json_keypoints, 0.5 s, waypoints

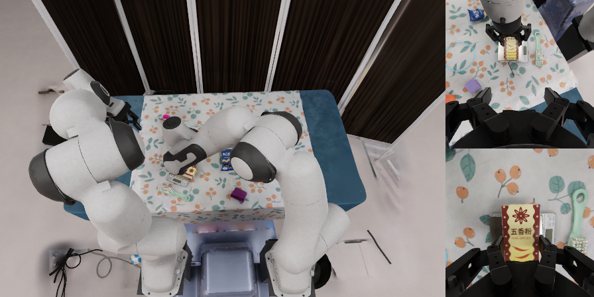R 380 205 56, -4 0 -100, -93 35 4, 52. L 425 393 239, -15 -40 -91, -93 36 0, 85. Camera -185 10 1137, 53 1 -85, 1 -100 0
{"right": {"points": [384.3, 205.0, 176.2, 413.3, 192.6, 54.9, 345.9, 218.1, 57.6]}, "left": {"points": [442.6, 440.5, 347.3, 375.8, 411.6, 238.5, 473.9, 374.1, 238.8]}}

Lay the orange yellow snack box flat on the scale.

{"right": {"points": [388.6, 211.2, 168.7, 422.7, 198.0, 48.8, 355.0, 224.3, 48.6]}, "left": {"points": [442.7, 440.4, 347.4, 375.9, 411.5, 238.5, 473.9, 374.0, 238.8]}}
